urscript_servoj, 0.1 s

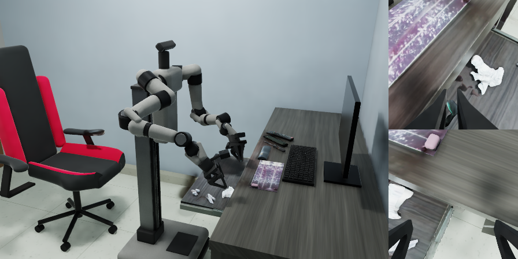R joints 28 79 33 -114 56 35 -29, 492 -428 167, 63 26 -73, 39 -92 1, 89. L joints -2 6 -41 -111 -9 53 -20, 506 -145 146, 46 -64 -61, -82 -57 -2, 11. Torso joints 700. Base. Camera 824 -1692 877, -32 88 -34, 94 34 0
servoj([0.4949, 1.3764, 0.5778, -1.9881, 0.9717, 0.6177, -0.4974]) # right
rq_move(3) # right
servoj([-0.0308, 0.1098, -0.7211, -1.9443, -0.1516, 0.9262, -0.3459]) # left
rq_move(224) # left
set_torso([0.700])
set_base([0.000, 0.000, 0.0000])

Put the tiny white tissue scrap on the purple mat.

servoj([-0.0470, 0.1075, -0.7220, -1.9283, -0.1445, 0.9262, -0.3805]) # left
rq_move(255) # left
set_base([0.000, 0.000, -0.0002])
